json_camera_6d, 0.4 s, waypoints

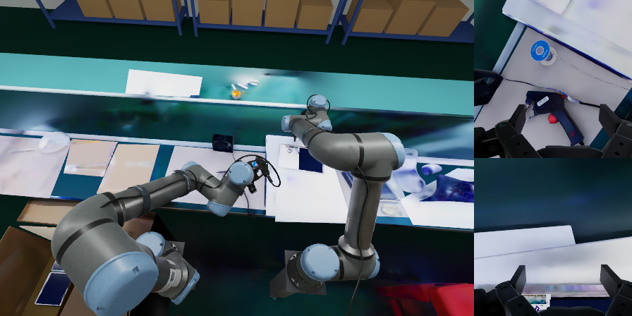R 382 -93 1350, -2 57 82, 99 14 -8, 88. L 47 86 1036, 12 12 98, 45 88 -17, 87. Camera 1079, 2 -57 -82
{"right": {"position": [0.382, -0.093, 1.350], "rotation": [0.158, -0.809, 0.566, 0.987, 0.139, -0.076], "gripper": 0.088}, "left": {"position": [0.047, 0.086, 1.036], "rotation": [0.883, -0.466, -0.050, 0.453, 0.876, -0.167], "gripper": 0.087}}

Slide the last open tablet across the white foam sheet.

{"right": {"position": [0.382, -0.081, 1.363], "rotation": [0.158, -0.809, 0.566, 0.987, 0.136, -0.081], "gripper": 0.088}, "left": {"position": [0.046, 0.086, 1.036], "rotation": [0.884, -0.465, -0.048, 0.452, 0.876, -0.167], "gripper": 0.088}}
